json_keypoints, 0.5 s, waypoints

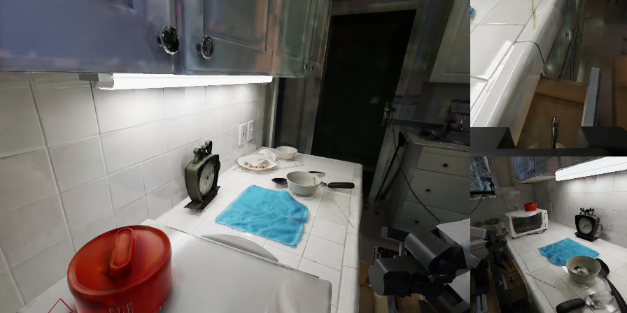R 155 -41 147, 35 -71 -61, -93 -31 -18, 22. Camera 275 560 679, 44 -83 -34, -88 -48 3
{"arm": {"points": [113.1, 44.8, 219.5, 175.0, -34.2, 150.4, 135.4, -47.3, 142.8]}}

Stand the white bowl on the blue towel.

{"arm": {"points": [171.9, -35.9, 327.0, 194.7, -117.9, 239.8, 154.5, -108.1, 230.3]}}
